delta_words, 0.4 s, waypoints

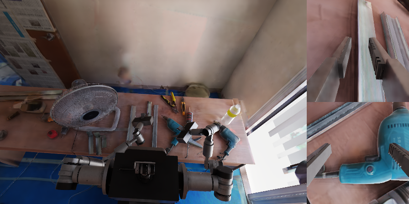R 194 1137 503, -47 81 35, 61 1 79, 69. L -28 1247 726, 23 52 82, 94 -33 -5, 21. Camera 1275, 2 82 57, 100 -2 0

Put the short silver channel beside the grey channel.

R right 4 up 3 away 3 cw 1 open 1 L left 3 up 9 near 5 tipaway 0 open 3
